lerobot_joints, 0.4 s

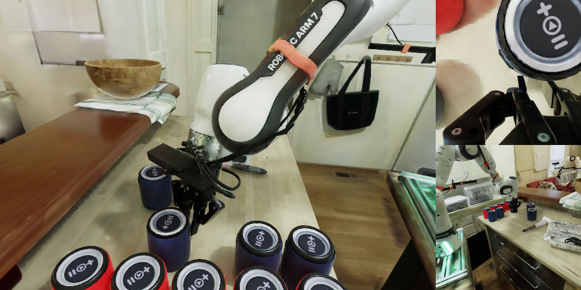R joints 24 35 2 -111 29 156 102, 587 306 45, 8 29 -95, 98 -22 2, 23. Camera 372 624 440, 38 -80 -45, -89 -45 4
{"j1.pos": 23.9, "j2.pos": 35.3, "j3.pos": 2.1, "j4.pos": -111.5, "j5.pos": 29.0, "j6.pos": 155.8, "j7.pos": 102.0, "grip.pos": 27}

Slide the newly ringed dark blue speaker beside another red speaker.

{"j1.pos": 25.5, "j2.pos": 38.3, "j3.pos": 1.1, "j4.pos": -107.0, "j5.pos": 27.7, "j6.pos": 153.4, "j7.pos": 104.7, "grip.pos": 26}
